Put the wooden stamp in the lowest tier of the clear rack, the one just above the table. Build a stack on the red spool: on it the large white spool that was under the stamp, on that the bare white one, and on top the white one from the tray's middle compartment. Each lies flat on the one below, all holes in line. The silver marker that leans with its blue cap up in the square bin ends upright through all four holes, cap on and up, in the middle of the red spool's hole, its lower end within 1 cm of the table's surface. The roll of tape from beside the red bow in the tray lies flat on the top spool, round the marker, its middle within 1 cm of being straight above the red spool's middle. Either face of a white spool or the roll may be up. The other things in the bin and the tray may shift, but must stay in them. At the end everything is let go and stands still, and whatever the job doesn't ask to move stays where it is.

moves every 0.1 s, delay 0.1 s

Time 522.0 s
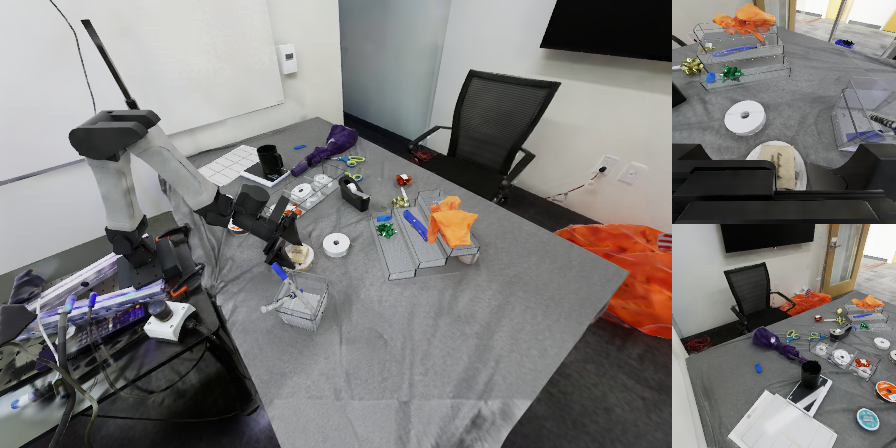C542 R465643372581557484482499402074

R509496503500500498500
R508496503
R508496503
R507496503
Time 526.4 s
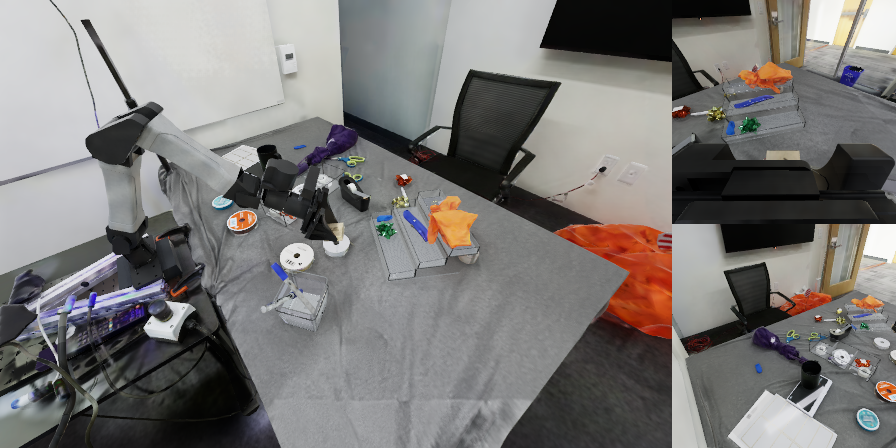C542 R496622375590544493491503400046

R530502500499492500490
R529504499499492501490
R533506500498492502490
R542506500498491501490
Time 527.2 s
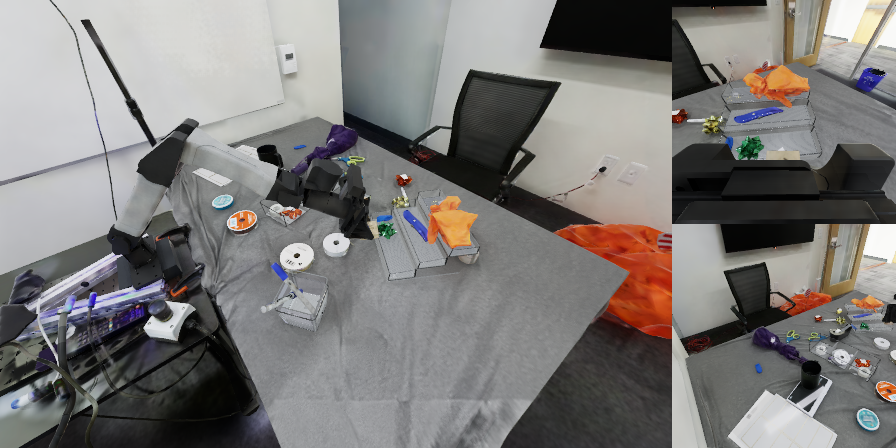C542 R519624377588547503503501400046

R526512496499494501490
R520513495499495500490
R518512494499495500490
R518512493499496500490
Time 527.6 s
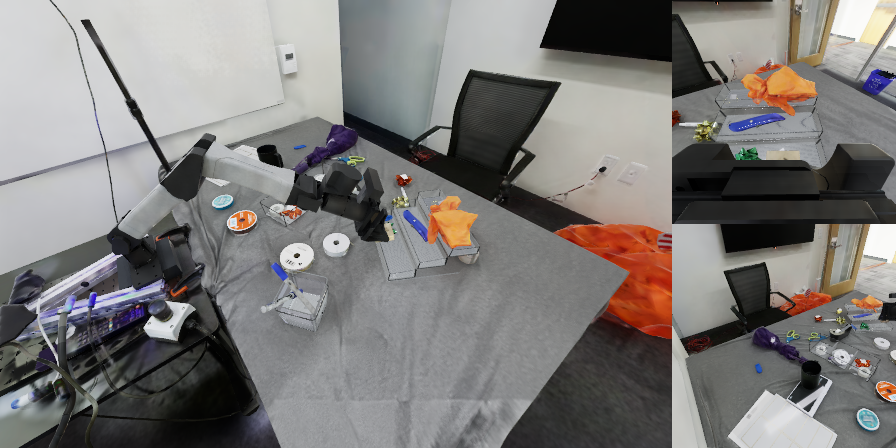C542 R528627377588548506507501400046

R515513493499497501490
R512513493
R510511493
R506508493
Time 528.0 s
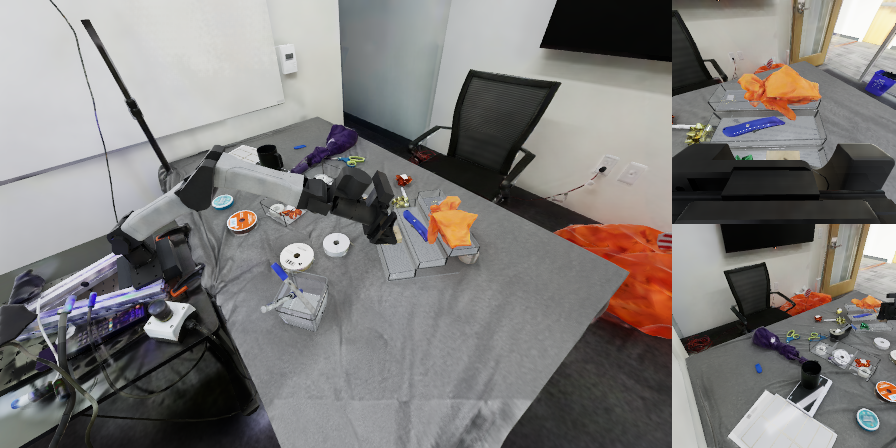C542 R533630377587549507508500400046

R505509493
R505510492
R506512492
R505514491
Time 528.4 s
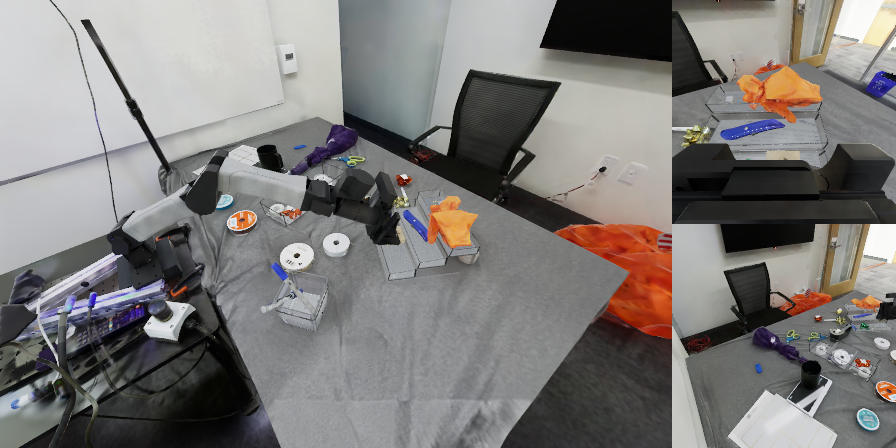C542 R535630377587548508508500400046

R503512492
R501509492
R501506493
R501505494
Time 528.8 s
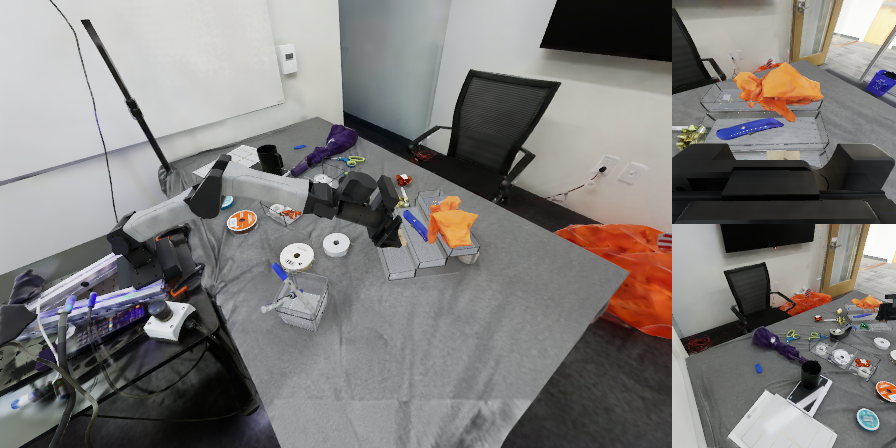C542 R536632376587548507508500400046

R501506494
R500507494
R500507494
R500505496
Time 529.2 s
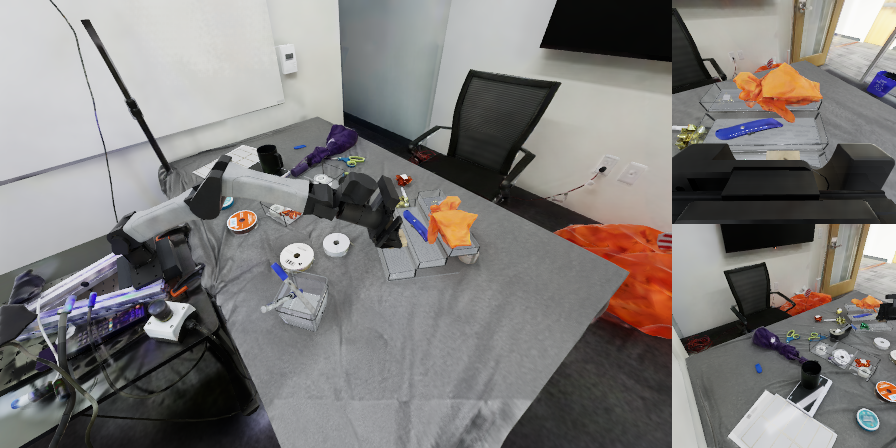C542 R536633376587548508509500400046

R500502499
hold
R501497502
R501497502
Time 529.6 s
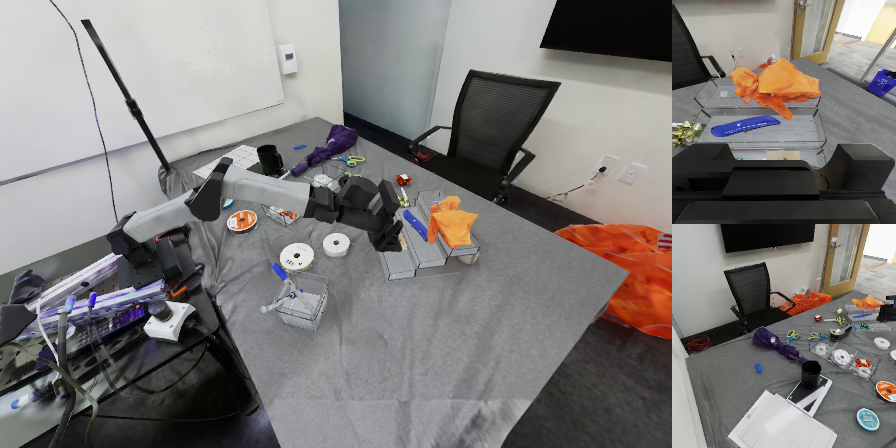C542 R536634374587549508510500400046

R501498501
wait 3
R499503501
R499506501
R499512501
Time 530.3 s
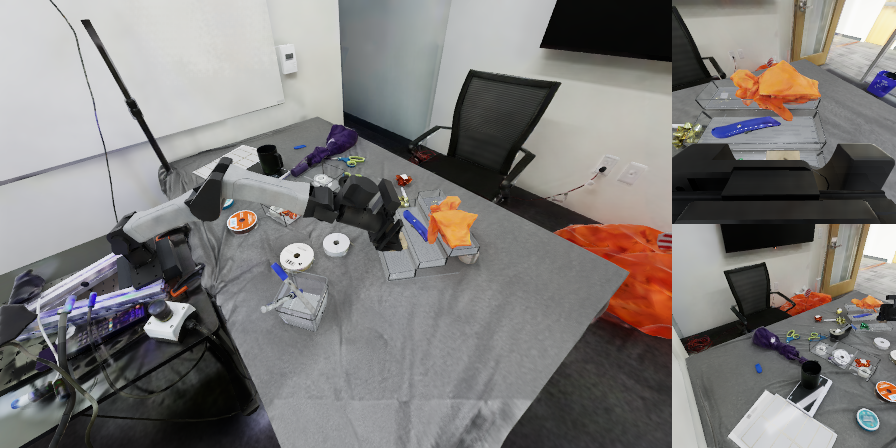C542 R536633374587548508510500400046

R497519501
R495527500
R493534500500500504490
R492535500500500505490
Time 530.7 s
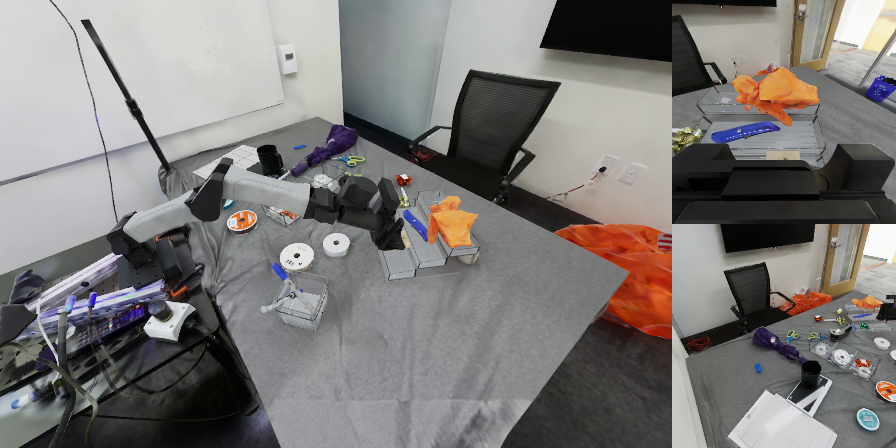C542 R538633375589545508510500400046

R492533500500500505490
R493528500500500504490
R493525500500500504490
R493523500500500504490
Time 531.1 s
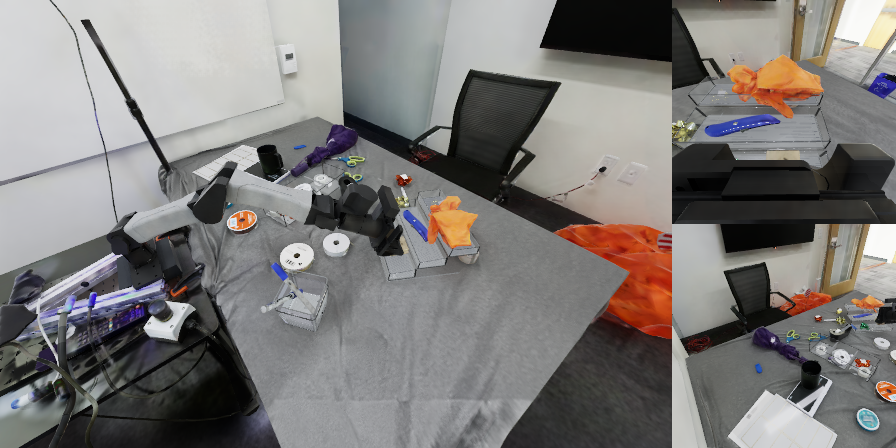C542 R537638375588546508510500400046

R493524500500500504490
R493524500500500503490
R493522500500500503490
R492521500500500504490
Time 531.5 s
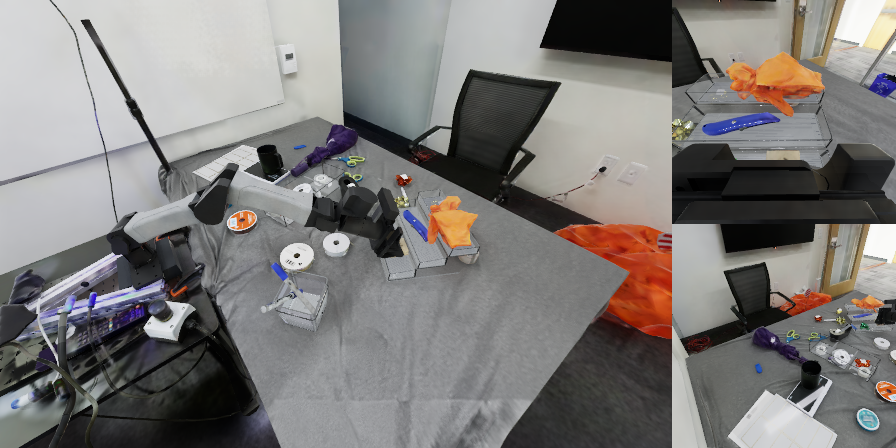C542 R538640375589545508510500400046

R493518500500500504490
R493517500500500504490
R493517500500500504490
R493516500500500504490
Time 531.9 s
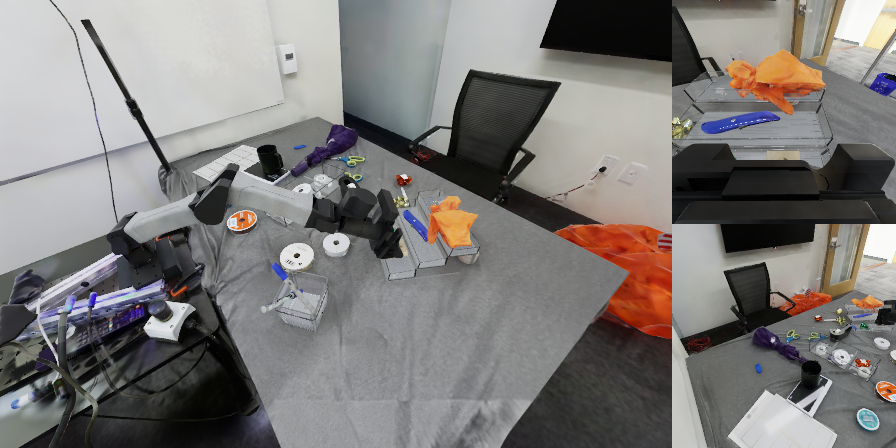C542 R537641375589546508510500400046

R494515500500500504490
R496511500
R497505500
hold
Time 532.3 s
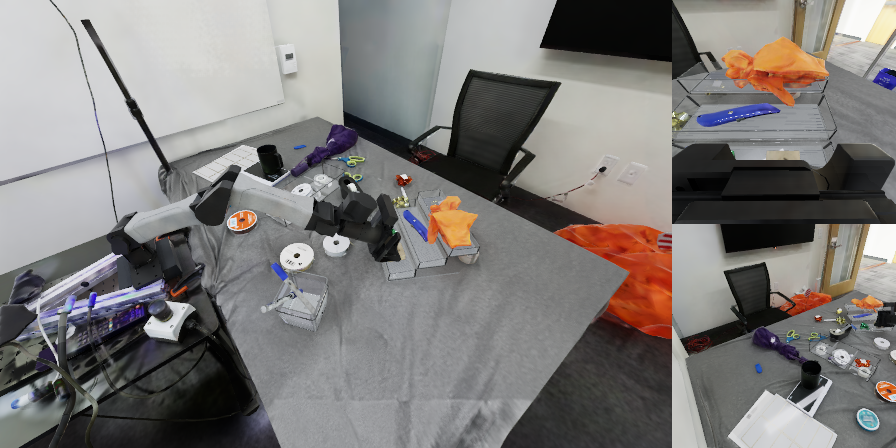C542 R536645374587548508510500400046

hold
hold
R500499500500500500521
R500499500500500500521
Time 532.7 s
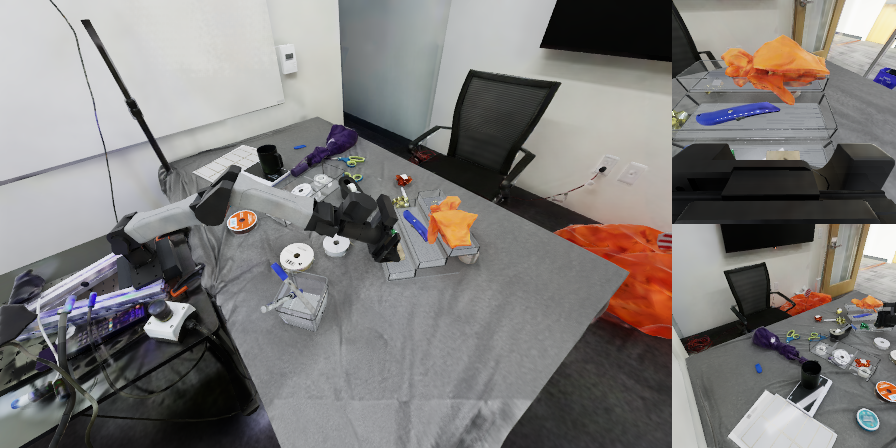C542 R536645374587548508510500400048

R500498500500500500515
R500498499
R500497499
R500495499
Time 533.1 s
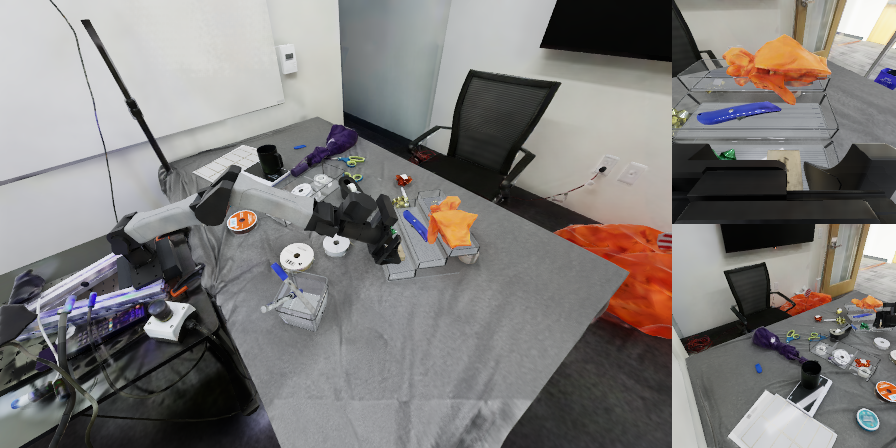C542 R536645375587549509511500401065

R501490500500501498500
R502485500
R503478499500501497500
R505470499500501495500
R506461499500501494500
